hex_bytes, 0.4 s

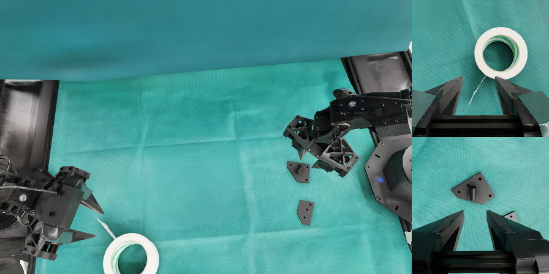R 227 698 264, 1 100 -1, 75 -1 -66, 26. L -219 606 105, 55 83 -13, -24 0 -97, 37. Camera 780, -2 91 42, 100 2 0

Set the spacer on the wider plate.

7FC8057998008008009C0800800800800800800715
